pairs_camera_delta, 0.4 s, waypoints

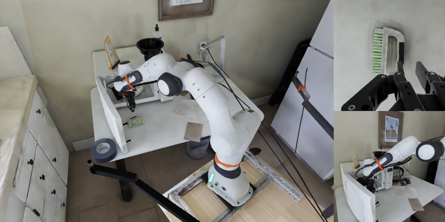R -238 -13 1438, 4 80 60, -43 -53 73, 26. Camera 1059, 0 -74 -68

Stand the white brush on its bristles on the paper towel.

position x=+5 y=+67 z=+44 rotation rx=+1.6 ry=+0.8 rz=+0.8
